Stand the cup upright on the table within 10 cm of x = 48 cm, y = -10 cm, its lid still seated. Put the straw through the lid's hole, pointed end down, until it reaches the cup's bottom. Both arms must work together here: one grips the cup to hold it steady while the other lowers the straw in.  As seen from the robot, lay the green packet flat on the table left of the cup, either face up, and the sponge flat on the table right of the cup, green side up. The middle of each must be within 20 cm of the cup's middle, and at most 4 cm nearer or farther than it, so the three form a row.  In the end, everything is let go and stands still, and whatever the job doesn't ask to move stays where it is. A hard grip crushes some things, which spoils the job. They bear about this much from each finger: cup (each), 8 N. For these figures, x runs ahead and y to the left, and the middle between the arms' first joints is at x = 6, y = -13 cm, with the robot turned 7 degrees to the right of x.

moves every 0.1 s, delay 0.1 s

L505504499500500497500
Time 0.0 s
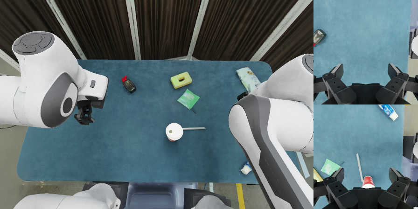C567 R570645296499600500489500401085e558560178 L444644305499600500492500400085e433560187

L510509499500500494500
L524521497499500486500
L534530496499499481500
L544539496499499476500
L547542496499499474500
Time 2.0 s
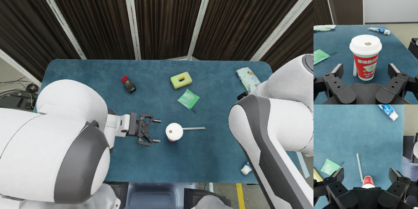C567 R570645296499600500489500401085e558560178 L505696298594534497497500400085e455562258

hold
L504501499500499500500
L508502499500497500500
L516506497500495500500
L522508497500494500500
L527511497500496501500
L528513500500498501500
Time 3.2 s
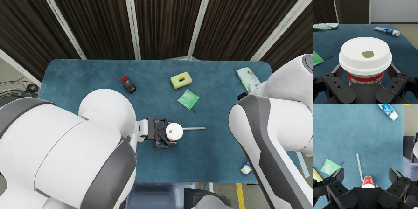C567 R570645296499600500489500401085e558560178 L524702297594534505505500400085e465566259

L503503501
L501502500
L500502500
hold
hold
R500500500500500500465 L500501501500499500481
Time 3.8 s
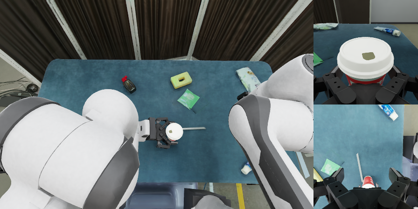C567 R570645296499600500489500401085e558560178 L525702298594534505505500400085e466567259

R500500500500500500465 L500501501500499500481
R500500500500500500468 L501500500500500500484
R500500500500500500476 L500501499500500500494
R500500500500500500485
R500500500500500500494
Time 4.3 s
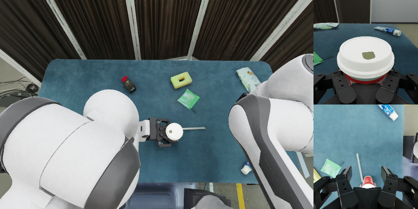C567 R570645296499600500489500401053e558560178 L525703298594535505506500400066e467567259

hold
hold
R495506501 L499497501
R491511502 L499495500
R478527506500498500500 L493490501
R470537509500497500500 L487487501
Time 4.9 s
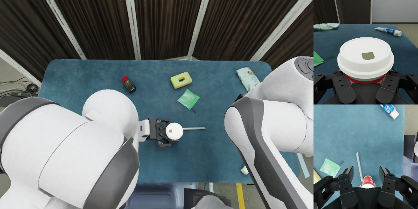C567 R567649296499600500490500400050e558559180 L525702298594534506506500400066e466566259

R461549510500496500500 L475488507
R458552511500496500500 L468491511
R457554512500497500500 L462498516
R457553513501497500500 L463500518
R457553513501496500500 L471506516
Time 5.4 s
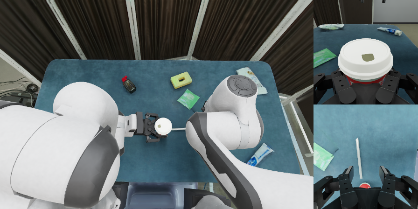C567 R547674301500600499498499400050e558554198 L509698304594534507507500400066e459564259

R457552511500496500500 L480509512
R461547511500497500500 L492510505
R467541512500497499500 L497509502
R479527508 L500505500
R486517505 L500503501
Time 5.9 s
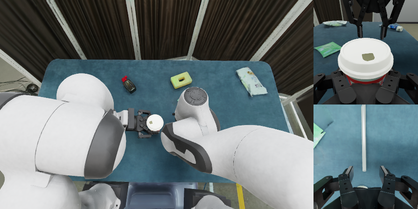C567 R527699306500600499504499400050e554554228 L502702308594534506506500400066e459568266

R496505503
hold
hold
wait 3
R500503500
R500506500
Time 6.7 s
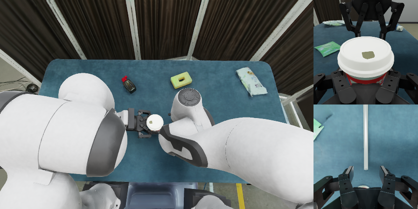C567 R525702307500600500504500400050e554556234 L502703308594534505506500400066e460568266

R499514500
R499519501
R500523501
R500523502
R500519501
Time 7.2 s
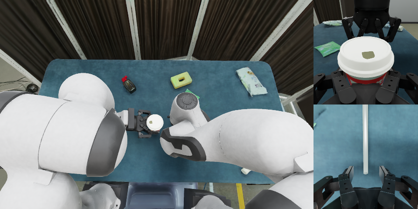C567 R524710306500600499504499400050e553558242 L502703308594534505506500400066e460568266

R499515501
R500509501
R501507501
R501504501
R500503501
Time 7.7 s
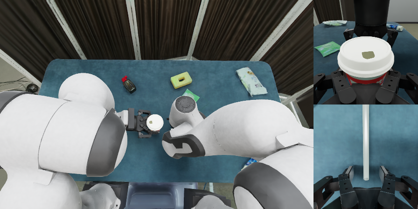C567 R524717307500600499504499400050e552561249 L502703308594534506506500400066e460568266

hold
hold
hold
hold
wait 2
R500500500500499500460
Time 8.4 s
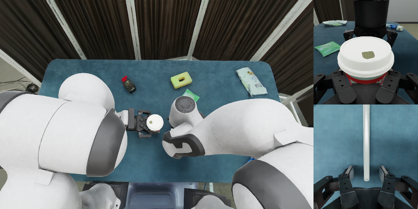C567 R524717307500600500504500400050e552562250 L502703308594534505506500400066e460568266

R500499500500499500460
R500499500500500500460
R500500500500500500461
R501500499500500500470
R501500499500500500479
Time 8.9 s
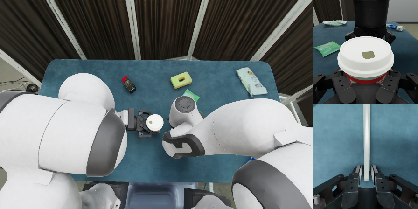C567 R524717307500600500505500400017e552562250 L502703308594534506506500400066e460568266

R500500500500500500487
R500500500500500500490
R500495500500500500490
R500490500500500500490
R499477499500500503490
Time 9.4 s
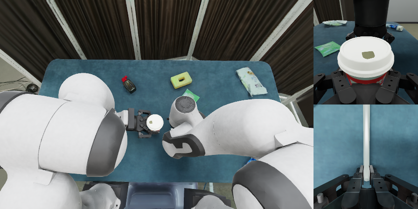C567 R524716307500600500505500400010e552561248 L502703308594534506506500400066e460568266

R498468497500500506490
R497459494499500514490
R494455492498500520490
R490451492498500529490e499488444
R487444491499500535490e502490444
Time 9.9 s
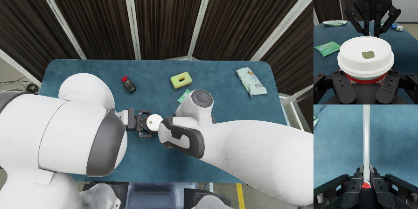C567 R523700306483599499504499400010e554555231 L502703308594534506506500400066e460568266

R484440490500500539490e506493448
R485440491500500540490e509496459
R490449492500500534490
R492459492499499529490
R490455493499500530490
